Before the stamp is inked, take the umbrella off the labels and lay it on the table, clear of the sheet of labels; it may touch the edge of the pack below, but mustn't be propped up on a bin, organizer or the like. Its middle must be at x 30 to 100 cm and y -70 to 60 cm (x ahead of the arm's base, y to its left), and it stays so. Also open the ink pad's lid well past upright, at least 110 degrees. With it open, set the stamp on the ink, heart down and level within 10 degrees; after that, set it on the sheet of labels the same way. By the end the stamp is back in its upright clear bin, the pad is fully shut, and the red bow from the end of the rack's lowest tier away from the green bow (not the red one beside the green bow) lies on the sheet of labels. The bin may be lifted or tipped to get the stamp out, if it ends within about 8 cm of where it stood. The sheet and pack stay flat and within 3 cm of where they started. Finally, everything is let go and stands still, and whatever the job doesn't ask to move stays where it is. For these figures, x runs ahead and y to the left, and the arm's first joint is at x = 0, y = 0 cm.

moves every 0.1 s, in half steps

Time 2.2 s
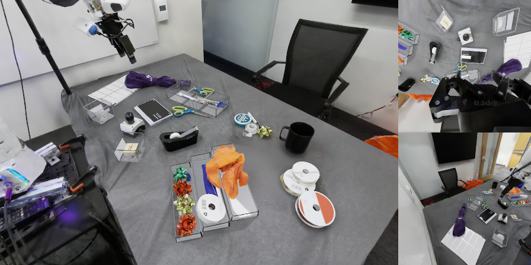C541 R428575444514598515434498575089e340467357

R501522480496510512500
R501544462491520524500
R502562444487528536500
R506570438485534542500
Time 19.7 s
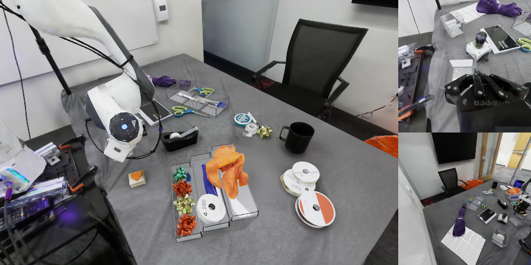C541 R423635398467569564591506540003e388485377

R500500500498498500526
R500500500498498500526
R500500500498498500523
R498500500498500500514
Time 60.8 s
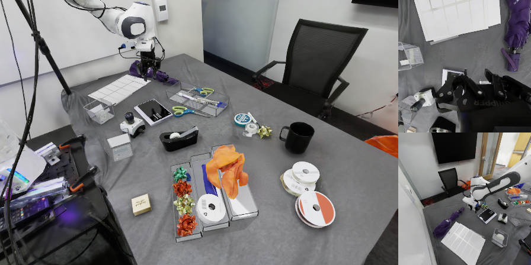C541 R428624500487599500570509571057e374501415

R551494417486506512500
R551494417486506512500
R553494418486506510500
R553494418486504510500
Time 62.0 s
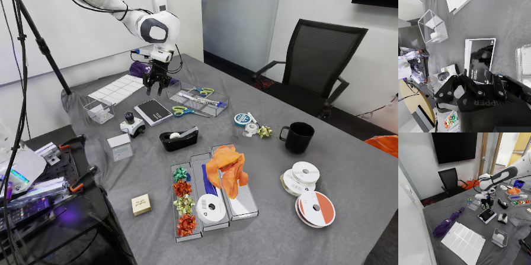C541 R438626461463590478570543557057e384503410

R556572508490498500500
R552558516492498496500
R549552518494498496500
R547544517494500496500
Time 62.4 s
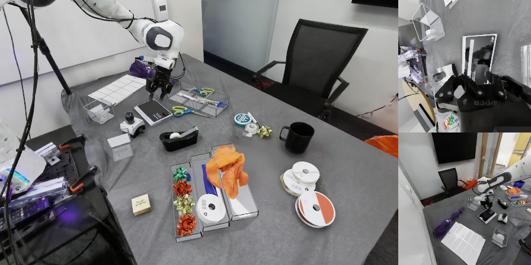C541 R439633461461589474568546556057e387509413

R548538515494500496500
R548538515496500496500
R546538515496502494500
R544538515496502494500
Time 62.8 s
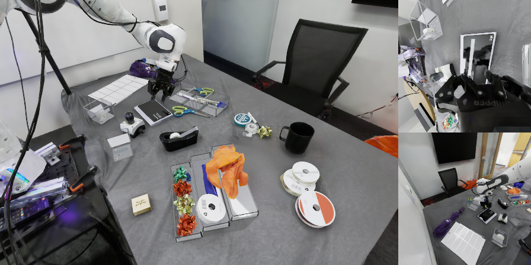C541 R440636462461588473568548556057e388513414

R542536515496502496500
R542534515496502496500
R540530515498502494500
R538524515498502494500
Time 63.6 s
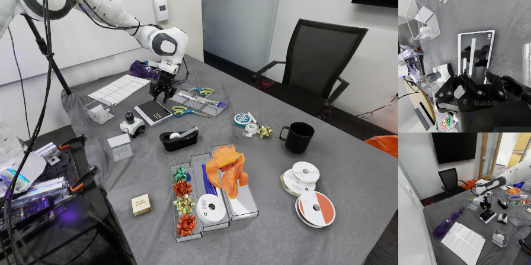C541 R442639462460587471567549555057e390518415

R534516513500502494500
R528508513500502494500
R522498515500500494500
R516490512
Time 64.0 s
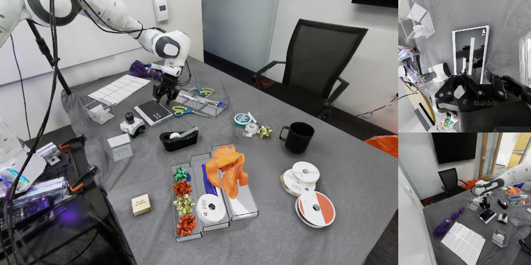C541 R445642463461587471569548554057e392521416

R508488510
R500490504
R496496500
R494500496
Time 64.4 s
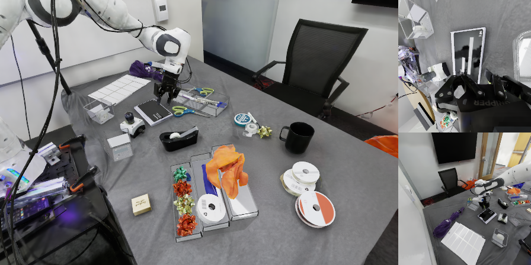C541 R446641464462588471569548554057e392522416

R494500496
R494500496
R494500496
R494500496
R496500496
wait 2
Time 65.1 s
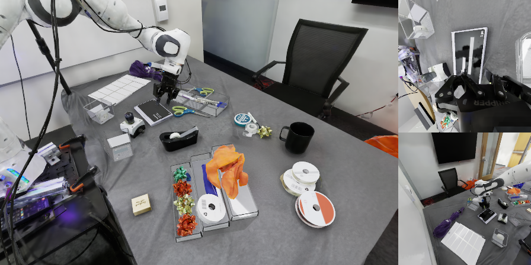C541 R445641463462588471569548554057e392522416

R502496498
R502496500
R502496500
R502496500
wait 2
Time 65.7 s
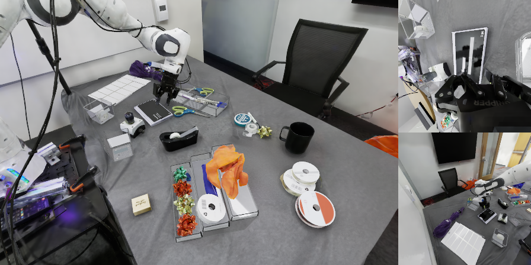C541 R445641463462588471569548554057e391521416

hold
hold
hold
hold
R498508500
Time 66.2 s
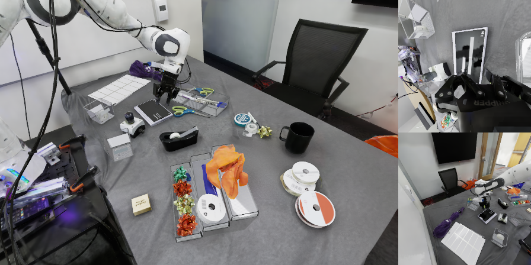C541 R445641463462588471569548554057e391521416

R494514496
R494512496
R496508496
hold
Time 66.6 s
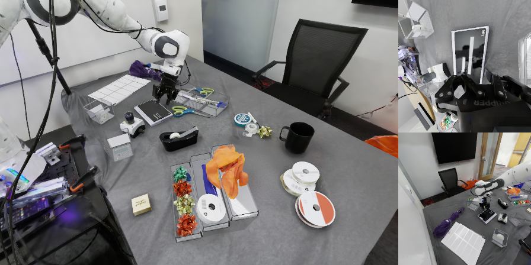C541 R445642463462588471569548554057e391521416

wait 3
R498504500
R496510498
R494516496
R492520496
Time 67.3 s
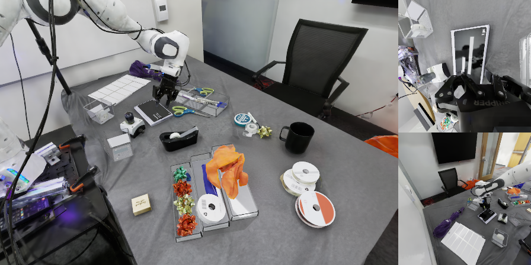C541 R444643462462588471569548554057e391521416

R490516496
R488514496
R488508496
R486504496
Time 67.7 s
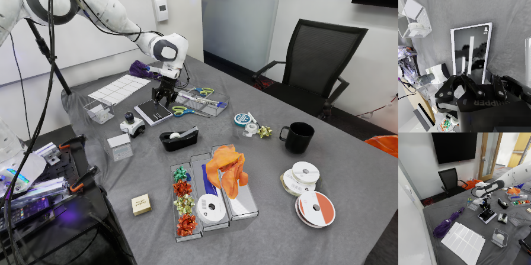C541 R443646461463588470570548554057e391520416

R488494496504500500500
R490486496
R488480496504500498500
R488476496
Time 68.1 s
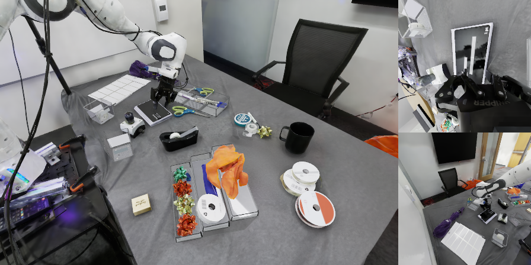C541 R443645461463589471570546554057e390518416

R488474496504500498500
R488474496504500498500
R490476494504500496500
R490476494504498496500
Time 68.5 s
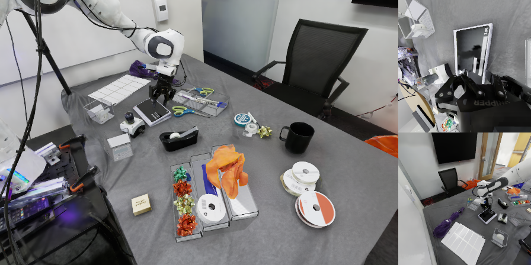C541 R442641460465590473571544555057e388513414

R492482496
R492488496
R496494498
hold
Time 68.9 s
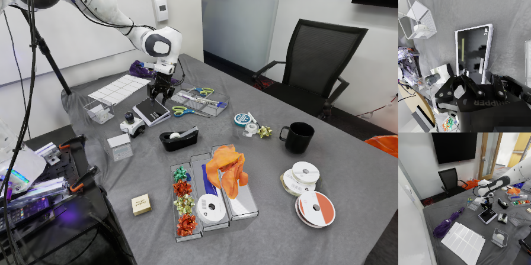C541 R441639460466590474572543555057e386510414

hold
hold
hold
R500500498502498502515
R500500498502498502515
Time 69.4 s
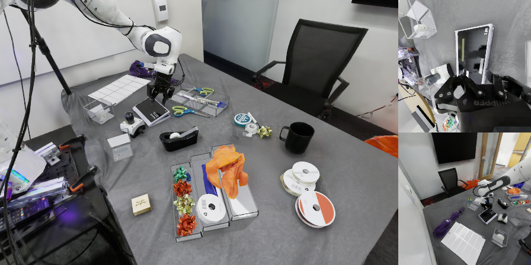C541 R440639460466590474571543555064e386510414

R502500500500500500512
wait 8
R502506504500500502500
R504510506498502504500
R504516508498502506500
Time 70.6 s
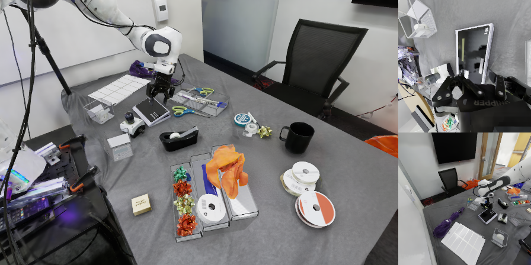C541 R441639460466591474571543556072e387510414

R506522508496502508500
R504522506496502508500
R504526508494502508500
R504526508494504510500
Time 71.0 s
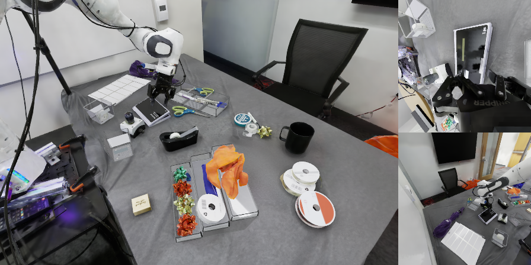C541 R441641460466590473571544556072e387513415

R502522508496504510500
R502518506496504508500
R500514506498504508500
R498510506498504508500
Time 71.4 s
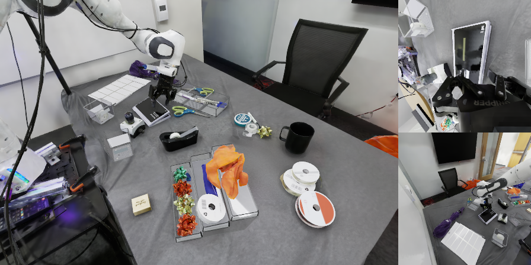C541 R442642460465589472570545555072e388515415

R496508506498504506500
R496508506498504506500
R496508506498504506500
R496508506500504504460
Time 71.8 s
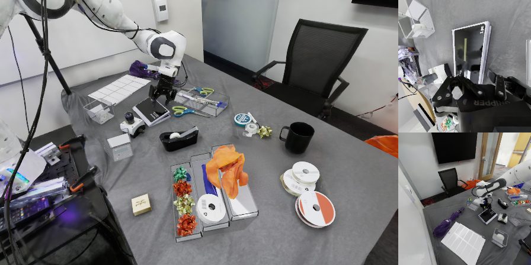C541 R442643461463588471570547554071e389517416

R498506504500502502460
R498502502500502502460
R498498500500500500460
R498496500500500500460
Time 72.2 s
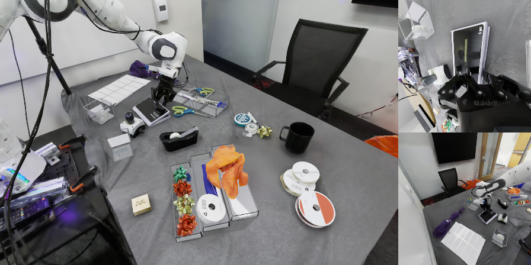C541 R442644461462588472570548553037e390519416

R498496500500500500460
R498496498500500500468
R500500498500500498471
R500502498500500498472
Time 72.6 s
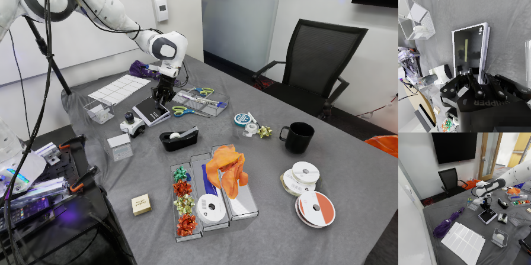C541 R442643461461588471570548553028e390518416

R500502498500500498472
hold
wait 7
R500488500
R502474502
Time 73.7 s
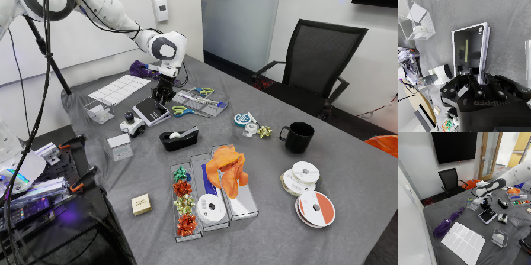C541 R442643461462588472570548553028e390518415

R502460500
R500448500
R496442496500498500474
R494438492498496500476
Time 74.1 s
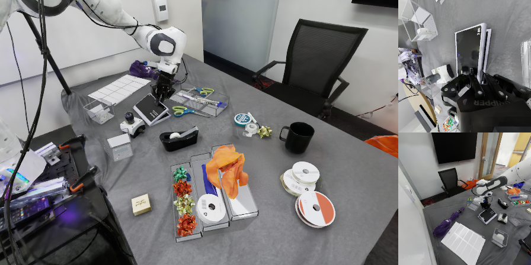C541 R442638462462589473571546553021e389514414

R488436486498496500478
R485438482496496502480
R479440475496496502482
R477442471496496502484
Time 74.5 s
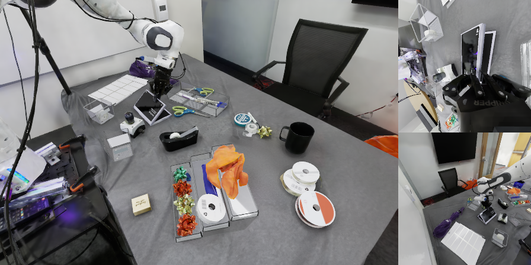C541 R439632461462589473570546554014e386509412

R473444467496496502485
R469448467496496502487
R467452465504498492488
R465458463511498482489
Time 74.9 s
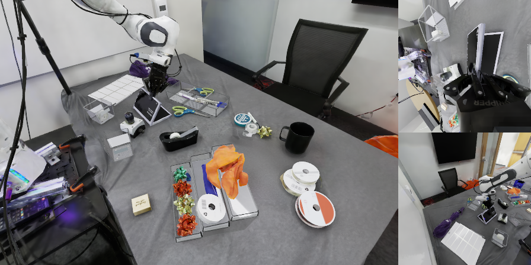C541 R435627458463589474571545554010e382501409

R463462461521498471490
R455462455525498463491
R463468461519498473491
R461472461519498473491
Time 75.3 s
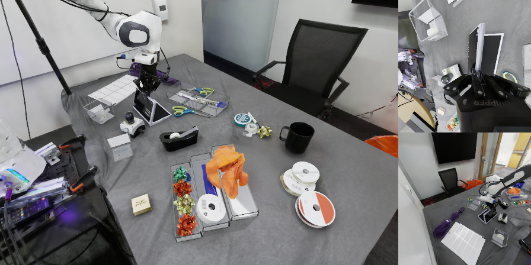C541 R431625455477596484576528558009e374489402

R467478465517498474491
R473482469517498474492
R481484473513498482492
R485488478510498484492
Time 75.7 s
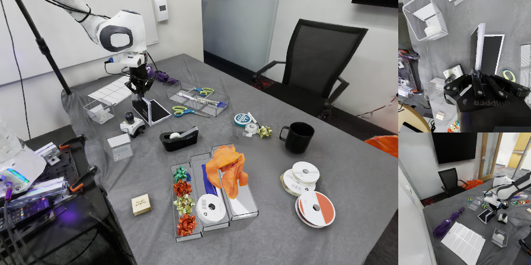C541 R427623451488599493579513560008e368481394

R491490482508498484493
R494490484508498484493
R494490484508498484493
R494492484508498484493
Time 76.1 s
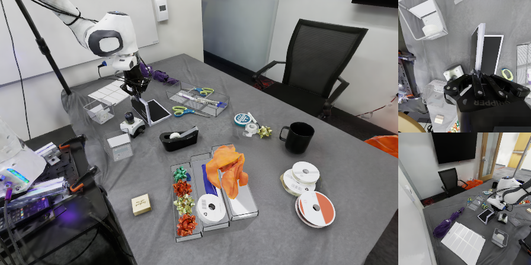C541 R424623449497600500579502561007e364478390

R496492486506498486493
R500492490504498492493
R504490492
R508490494
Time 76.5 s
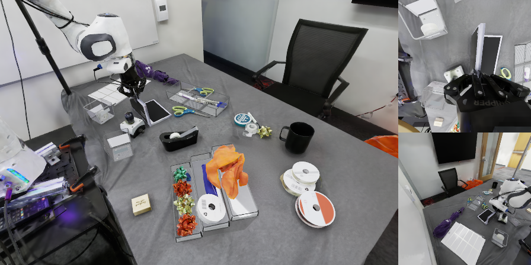C541 R422623448502600504579496561007e363476388

R510490496
R512490498
R512490498
R510490500
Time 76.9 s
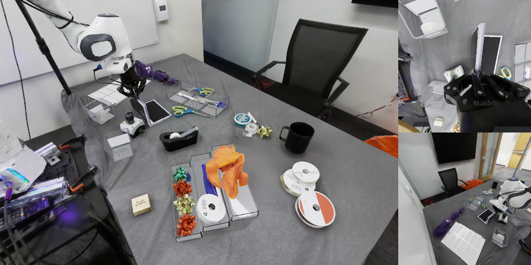C541 R423623447502600504579496561007e363476387

R508490502
R506490504
R504492506
R502494506
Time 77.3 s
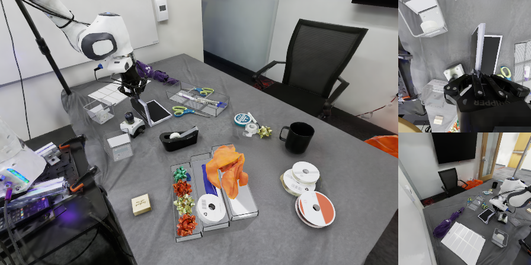C541 R424623447502600503579497561007e363476387

R500496506
R500498504
hold
hold
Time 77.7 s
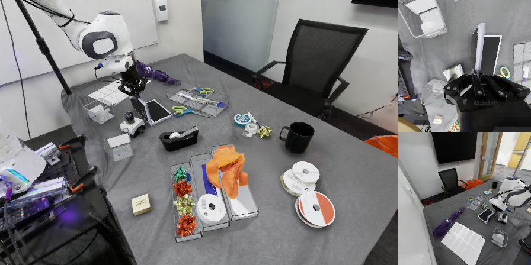C541 R424622447502600503579497561007e363476387

hold
hold
R500500500500500500539
R500500500500500500539
R500500500500500500537
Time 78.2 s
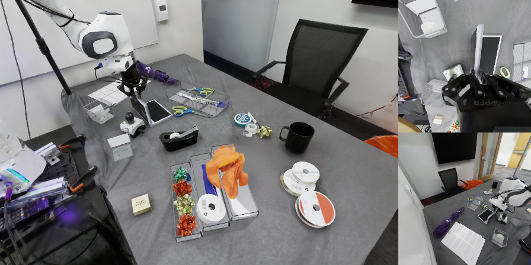C541 R424622448502600503579497561023e363476387

R498502498500500500528
R498502498498500500519
R498502498498500500511
hold
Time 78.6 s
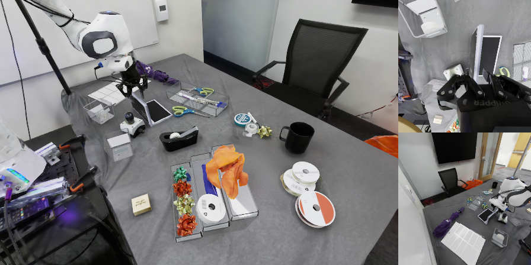C541 R424622448502600502579497562046e362476387

hold
hold
hold
hold
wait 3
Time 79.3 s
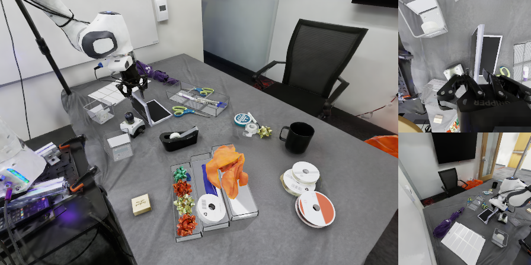C541 R424622447502600502579497562046e362476387

R488506490
R475510479498500502500
R463512469498500504500
R455512465498500504500
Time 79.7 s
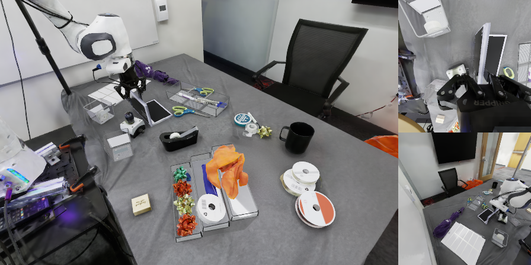C541 R421624445500600500579500562046e362476387

R465504473
R467500475
R471498477
R471498477
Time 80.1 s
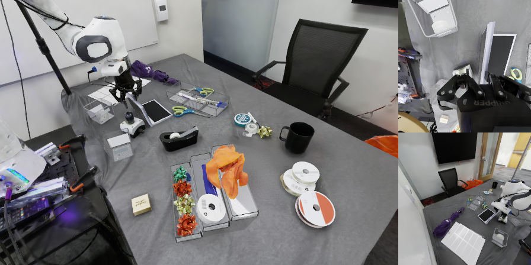C541 R416625441498600498579502561046e361475386

R478498483
R482498487
R486500490
R486500490504500496500
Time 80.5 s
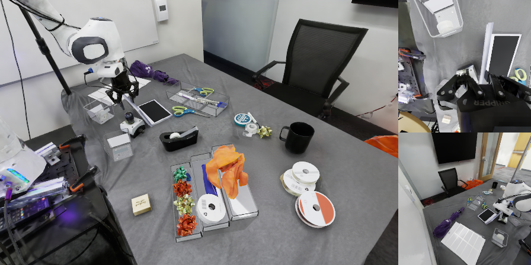C541 R413625439498600498579503561046e360474384

R486502490504500496500
R486502490506500496500
R488502492506500496500
R492500494506500496500
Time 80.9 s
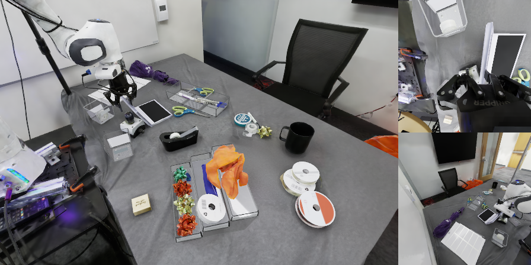C541 R411626437498600498579503561046e360474384

R496496498506500496500
R498496500506500496500
R498496500506500496500
R498496500
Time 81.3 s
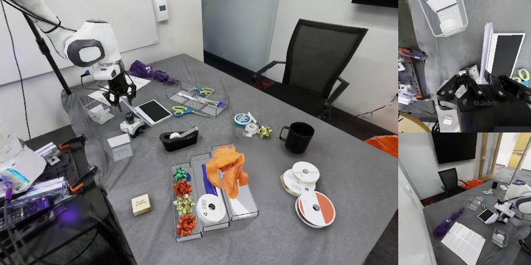C541 R411626437499600499579502561046e360473383

hold
hold
hold
hold
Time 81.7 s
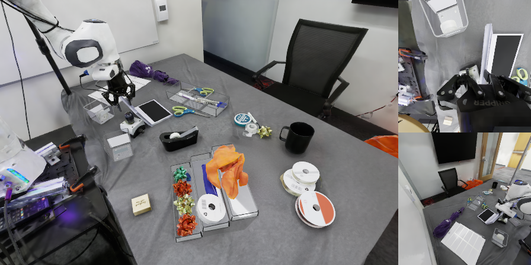C541 R411626437500600500579500561046e359473382

hold
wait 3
R512460506
R524416511
R537416483498502500500
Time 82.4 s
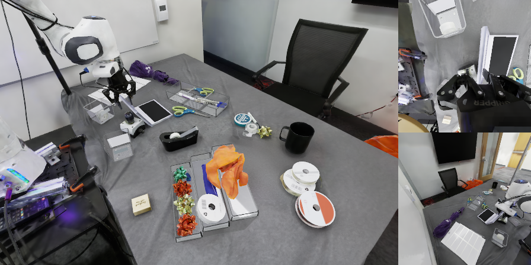C541 R412621438500600502579499562046e358472379

R546428449498506502500
R546454421496508502500
R545478403496508502500
R541492397494506504500
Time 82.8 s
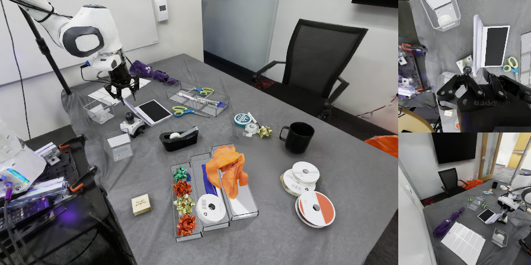C541 R420614430501600502582498558046e357470370

R539498397494506504500
R539500399496504504500
R541498399496504502500
R541498399496504502500
